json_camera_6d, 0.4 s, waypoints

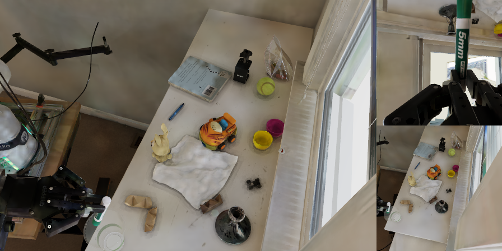R -173 151 603, 90 20 38, -7 -80 59, 16. Camera 822, 0 -60 -80
{"arm": {"position": [-0.173, 0.151, 0.603], "rotation": [-0.422, 0.566, 0.709, -0.074, -0.800, 0.595], "gripper": 0.016}}

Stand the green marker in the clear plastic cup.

{"arm": {"position": [-0.177, 0.157, 0.609], "rotation": [-0.408, 0.566, 0.716, -0.065, -0.800, 0.596], "gripper": 0.000}}
